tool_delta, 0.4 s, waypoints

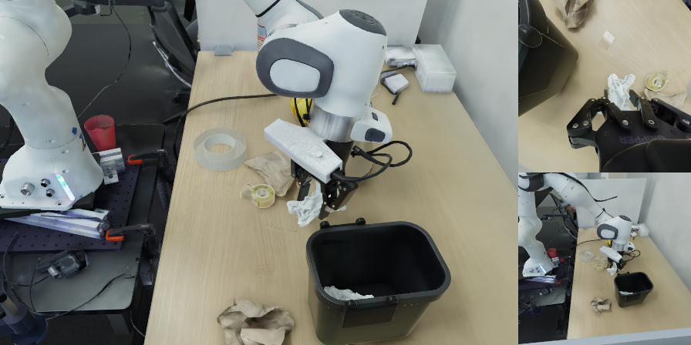R 101 585 523, -13 99 -11, -64 0 77, 53. Camera 656, 0 69 72, 100 0 0

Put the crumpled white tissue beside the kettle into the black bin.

R509472400500497486460
